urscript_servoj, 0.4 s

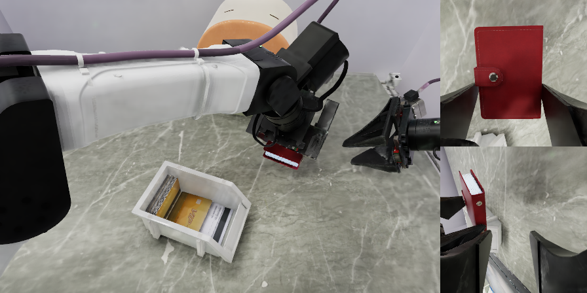R joints -22 102 60 -31 -55 9, 343 -290 98, 46 69 -55, -13 -56 -82, 50. L joints -56 133 119 -37 -12 -19, 348 -158 109, 51 -39 -76, -54 -84 7, 76. Camera -14 -20 501, 66 -1 -75, 1 -100 3
servoj([-0.3786, 1.7737, 1.0488, -0.5467, -0.9519, 0.1585]) # right
rq_move(118) # right
servoj([-0.9692, 2.3214, 2.0804, -0.6504, -0.2030, -0.3394]) # left
rq_move(44) # left

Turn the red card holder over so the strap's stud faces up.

servoj([-0.3805, 1.7738, 1.0502, -0.5379, -0.9540, 0.1669]) # right
servoj([-1.0154, 2.6019, 2.3874, -0.9371, -0.4319, -0.7089]) # left
rq_move(95) # left
